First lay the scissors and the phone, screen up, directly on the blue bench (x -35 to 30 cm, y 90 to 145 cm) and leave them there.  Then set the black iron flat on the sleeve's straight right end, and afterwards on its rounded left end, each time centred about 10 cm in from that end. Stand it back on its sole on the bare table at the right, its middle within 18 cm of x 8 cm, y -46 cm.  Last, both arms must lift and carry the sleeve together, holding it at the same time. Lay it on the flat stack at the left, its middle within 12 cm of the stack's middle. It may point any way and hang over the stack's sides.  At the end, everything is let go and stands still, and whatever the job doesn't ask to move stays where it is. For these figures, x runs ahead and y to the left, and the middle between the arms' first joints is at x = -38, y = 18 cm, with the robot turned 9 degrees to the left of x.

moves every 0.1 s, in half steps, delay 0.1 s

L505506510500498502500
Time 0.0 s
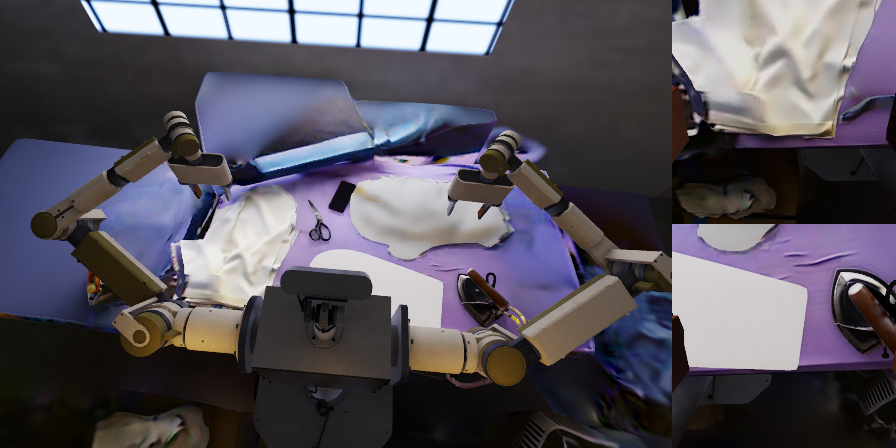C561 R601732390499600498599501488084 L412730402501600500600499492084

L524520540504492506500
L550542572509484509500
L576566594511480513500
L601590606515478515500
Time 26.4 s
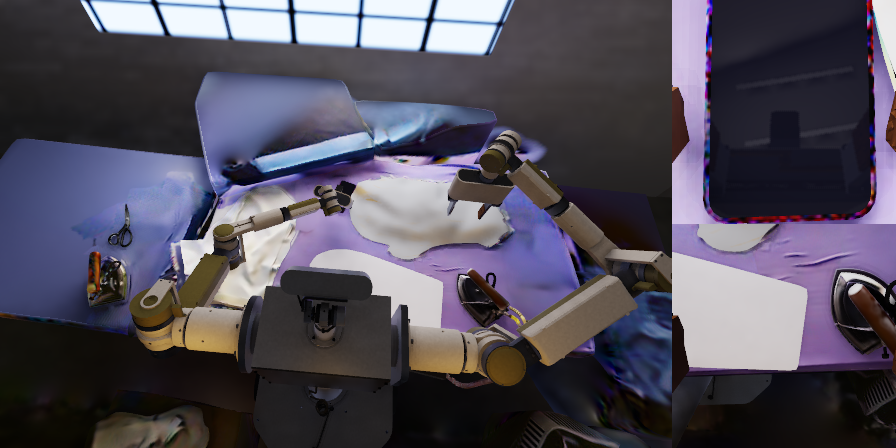C561 R601732390499600498599501488084 L510828462519589542592499461084

hold
L500502500
L500504500
hold
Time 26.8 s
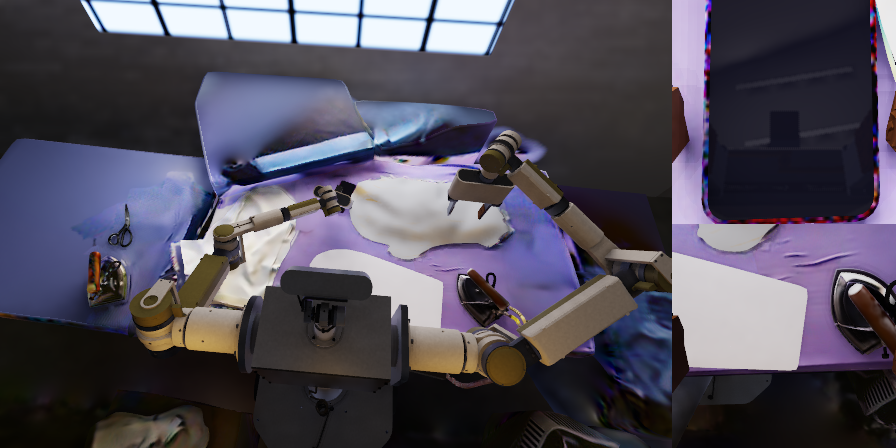C561 R601732390499600498599501488084 L510829462518589542592499461084

L500504500
L500504500
L500504500
L500504500
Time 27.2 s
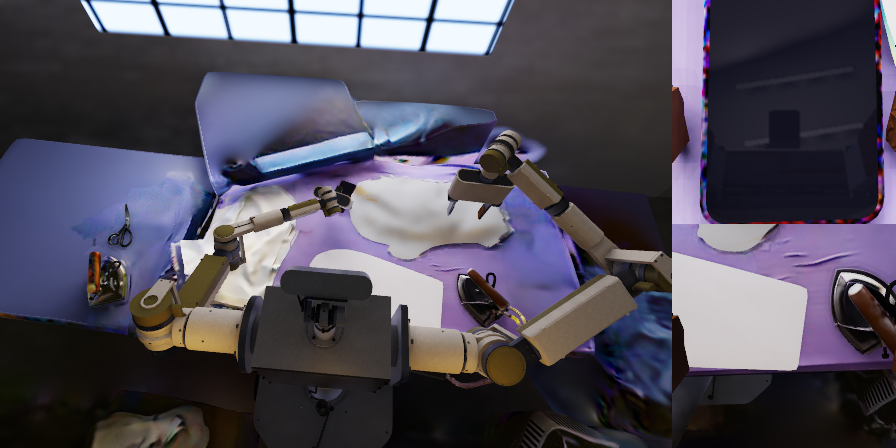C561 R601732390499600498599501488084 L510829462518589542592499461084

L500500500
L500500500
hold
L500498498
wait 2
L500498500500500500460
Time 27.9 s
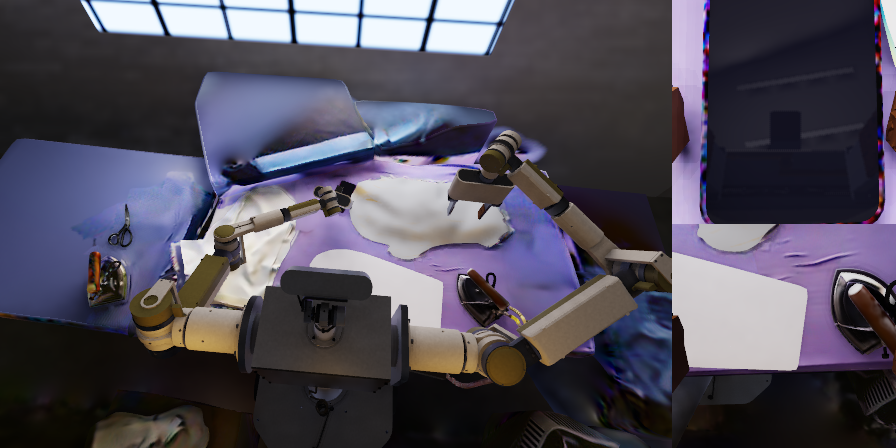C561 R601732390499600498599501488084 L510829462518589542592500461084

L500498500500500500460
L500500500500500500460
L500500498500500500460
L500500500500500500460
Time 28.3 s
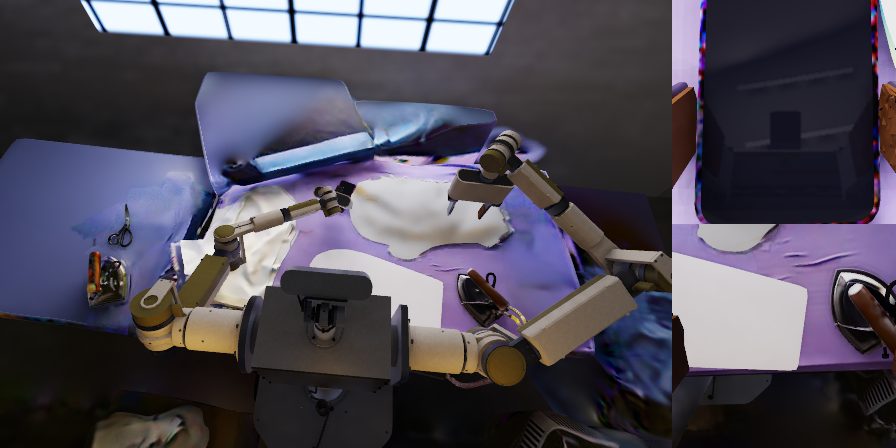C561 R601732390499600498599501488084 L510829462518589542592500461072

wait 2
L500476500
L500454500
L484434499
L470418499500498500490
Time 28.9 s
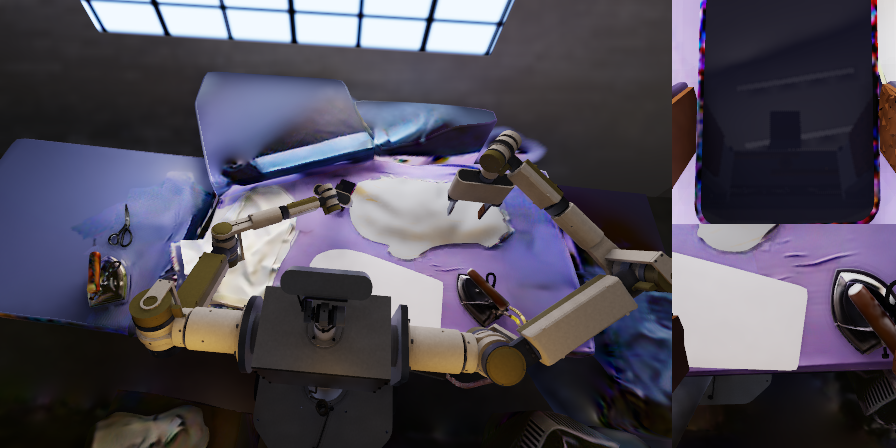C561 R601732390499600498599501488084 L509821460518589541592499461072

L442426499502492500490
L419438495502490500490
L411444494500490500490
L411442496500490500490
